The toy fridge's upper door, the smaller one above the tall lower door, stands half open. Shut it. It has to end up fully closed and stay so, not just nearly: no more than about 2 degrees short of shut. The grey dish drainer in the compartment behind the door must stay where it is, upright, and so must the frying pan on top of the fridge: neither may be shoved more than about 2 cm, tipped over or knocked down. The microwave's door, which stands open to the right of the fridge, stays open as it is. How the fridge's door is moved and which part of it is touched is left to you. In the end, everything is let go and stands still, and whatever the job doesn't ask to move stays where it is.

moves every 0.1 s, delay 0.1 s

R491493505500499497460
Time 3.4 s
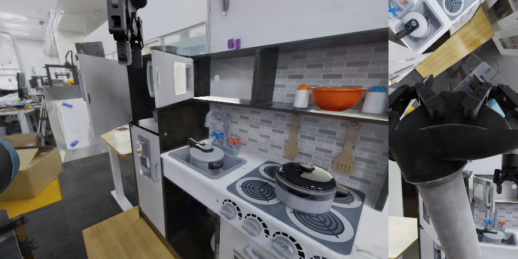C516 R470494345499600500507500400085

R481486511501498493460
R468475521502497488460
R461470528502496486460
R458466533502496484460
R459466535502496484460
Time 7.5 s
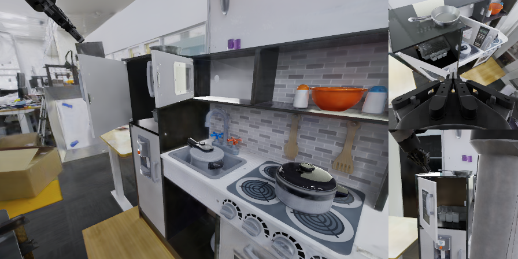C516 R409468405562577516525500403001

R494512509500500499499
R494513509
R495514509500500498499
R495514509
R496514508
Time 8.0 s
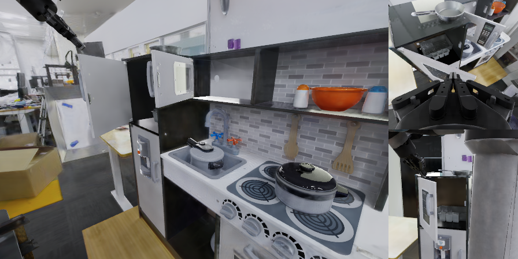C516 R407473409563576516525500403001

R497515508500499499499
R498515507
R500515506
R501515506500500499499
R502516506
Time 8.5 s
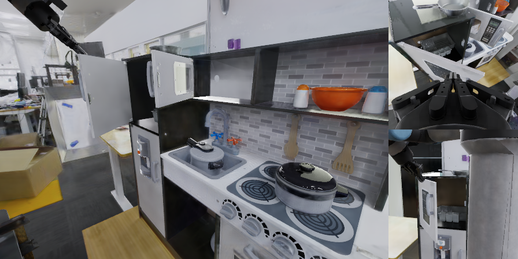C516 R406479412564575517526500403001

R505515505
R508515504
R509514503
R511512502
R513509501
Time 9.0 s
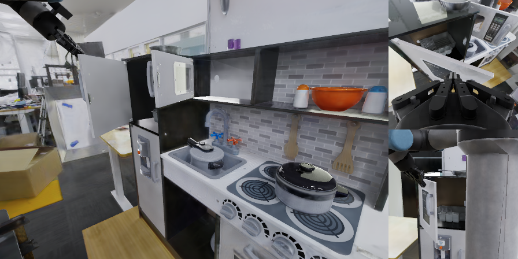C516 R408485414565574517526500403001

R515508500
R515505499500499500499
R516502498500498500499
R515500497
R515500497500497500499
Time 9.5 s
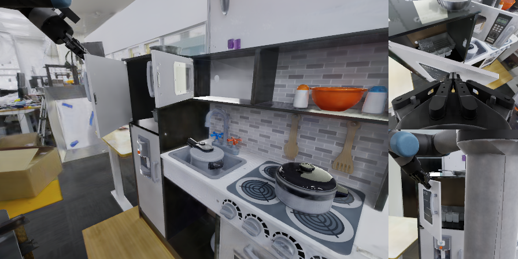C516 R415488414565574518527500404001

R516501498500496500499
R516500498500495500499
R516500498500496500499
R516500499500496500499
R516500499500496500499
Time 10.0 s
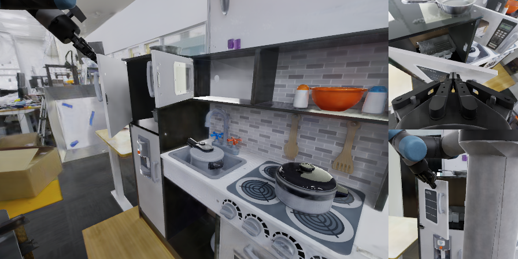C516 R422488413563574522533500406001

R516500500500496500499
R516500500500496500499
R516501501500496500499
R515500501500496500499
R516500502500496500499
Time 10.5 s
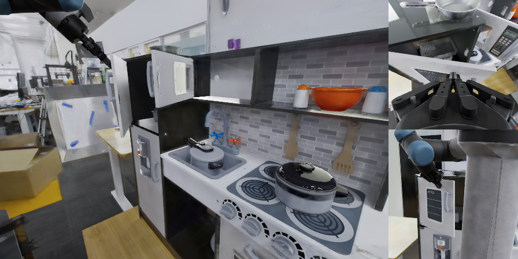C516 R429488414562574526539500408001

R515500502500496500499
R516501502500496500499
R515500502500496500499
R515500503500496500499
R514500503500496500499
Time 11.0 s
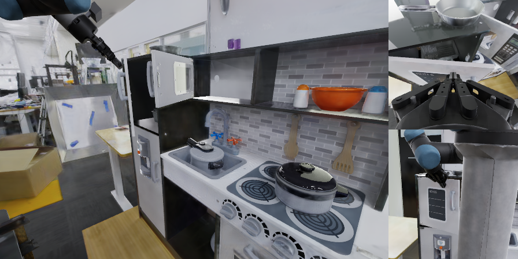C516 R436488415560574530545500411001

R513500504500496500499
R512500503500497500499
R511500503500497500499
R510501503
R509501503500498500499
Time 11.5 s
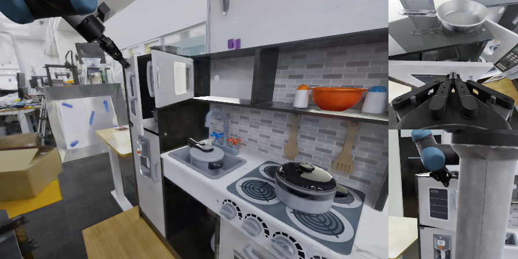C516 R441487417558574533550500413001

R508501503500498500499
R507501503
R506501503499498500499
R506501503
R505500502500498500499
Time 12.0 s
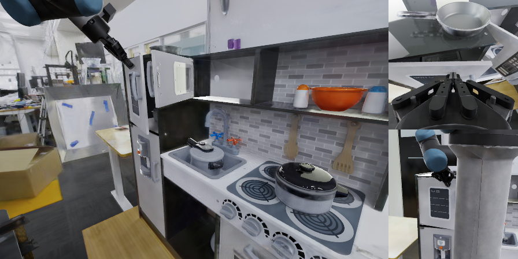C516 R444488418558574535552500415001

R505500502
R504500502
R505500502500499500499
R504500502
R504500502
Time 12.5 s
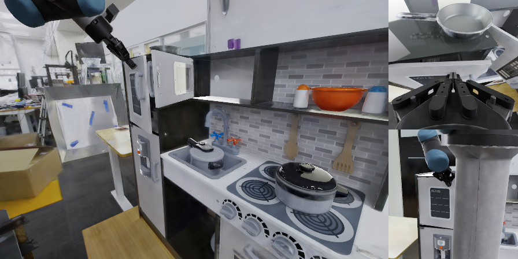C516 R446488419557574536554500416001

R503501502500499500499
R503500502
R503500502
R503500502
R504501502500499500499
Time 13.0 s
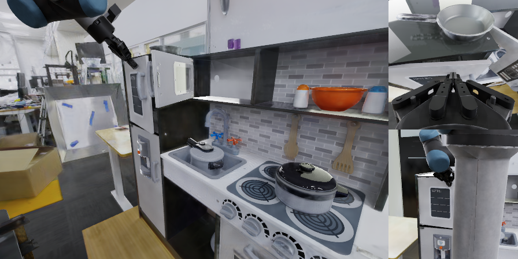C516 R447488420556574537555500416001

R504500502
R503500502
R503500502500499500499
R503500502
R503500502
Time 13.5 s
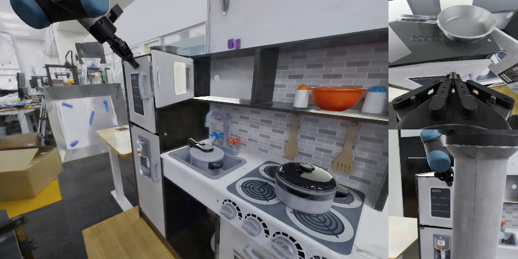C516 R448488420556574537556500417001

R502501501
R502501501
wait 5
R501500501
R502500502
R502499502
R502499502
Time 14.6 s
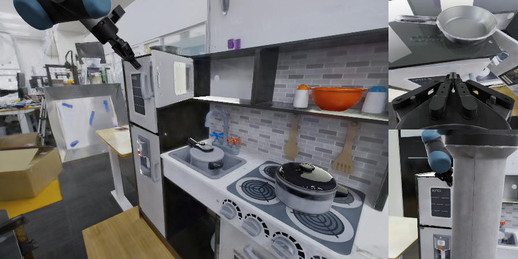C516 R450488421556574538556500417001

R502500501
R502500502
R502500502
hold
hold
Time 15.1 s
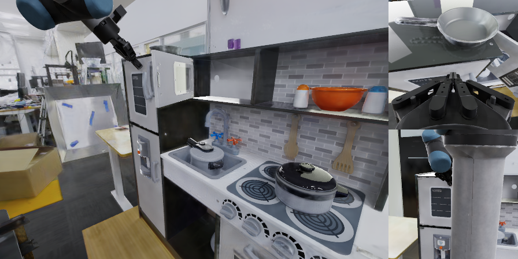C516 R450488422556574538556500417001

hold
R501500500
R501500501
hold
R501500501
hold
hold
R501500501
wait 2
R500500500
R500500500
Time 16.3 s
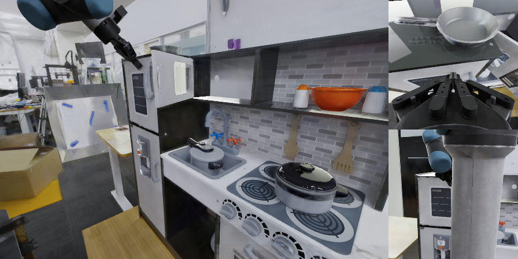C516 R451488422556574538556500417001

hold
hold
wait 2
R494494494500500500540
R488488489500500500540
R479478482500500500540
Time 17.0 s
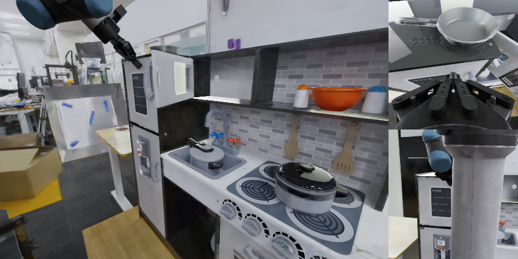C516 R450487421556574538556500417007

R475473478500500500540
R472469475500500500540
R472469475500500500540
R476473479500500500535
R481477483501500500522
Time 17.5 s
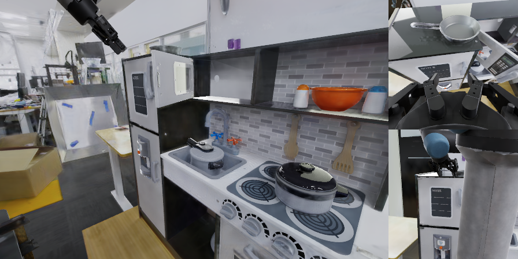C516 R438475411556574537556500417069

R490488491501500500510
R495494496
hold
hold
hold
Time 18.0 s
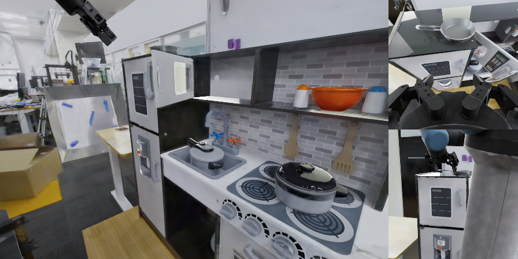C516 R435471408556574538556500417085

hold
hold
hold
hold
hold
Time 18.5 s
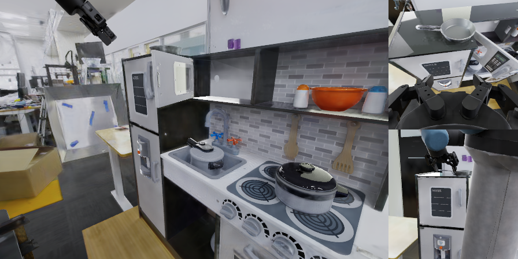C516 R435471408556574538556500417085

hold
hold
hold
hold
hold
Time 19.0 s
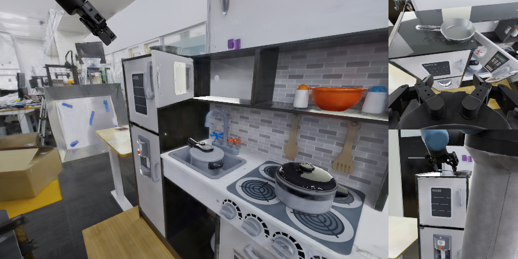C516 R435471408556574538556500417085

done
